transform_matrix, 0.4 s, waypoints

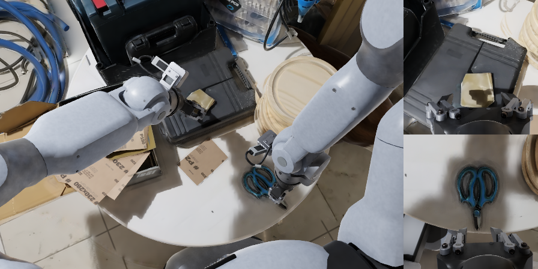R 173 -251 73, -17 -4 -98, 27 -96 -1, 45. L 512 -147 111, 21 -45 -87, -91 -41 -1, 89. Camera 129 13 1021, 29 -15 -94, -44 -90 0
right matrix: 0.947 0.274 -0.168 0.173 0.271 -0.962 -0.043 -0.251 -0.173 -0.005 -0.985 0.073; gripper: 0.045
left matrix: 0.351 -0.912 0.211 0.512 -0.793 -0.409 -0.451 -0.147 0.498 -0.009 -0.867 0.111; gripper: 0.089

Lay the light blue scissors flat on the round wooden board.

right matrix: 0.947 0.274 -0.170 0.173 0.271 -0.962 -0.043 -0.251 -0.176 -0.005 -0.984 0.073; gripper: 0.046
left matrix: 0.349 -0.914 0.207 0.500 -0.795 -0.406 -0.452 -0.129 0.497 -0.007 -0.868 0.139; gripper: 0.090
